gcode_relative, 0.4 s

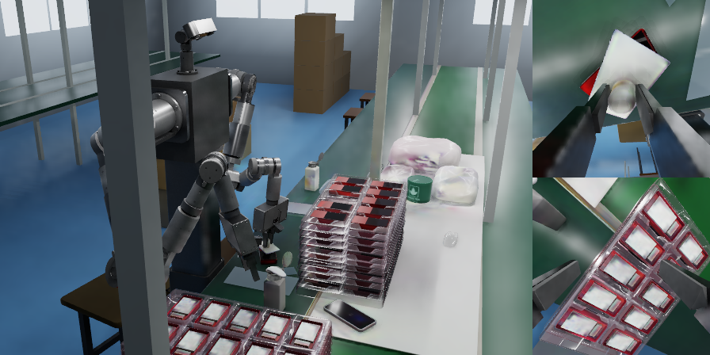R 381 -421 250, 30 0 -95, 61 -77 19, 80. L 242 97 65, -11 3 -99, -27 -96 1, 25. Camera 857 -1616 978, -32 88 -34, 94 34 0

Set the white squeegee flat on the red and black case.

T2 G91 G1 X0.3 Y3.0 Z-13.4 A0.0 B0.0 C0.0 S0.0
